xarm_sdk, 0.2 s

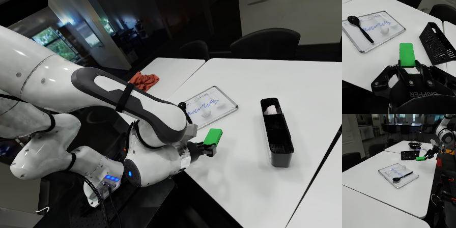R 391 -351 119, 69 7 -72, 28 -94 17, 52. Camera 217 -627 620, 29 72 -63, 65 -63 -42
arm.set_servo_cartesian([391.2, -350.7, 119.0, 166.5, -42.4, 25.8])
arm.set_gripper_position(501)

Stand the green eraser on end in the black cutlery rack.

arm.set_servo_cartesian([405.1, -371.1, 153.5, 160.1, -32.1, 39.2])
arm.set_gripper_position(116)
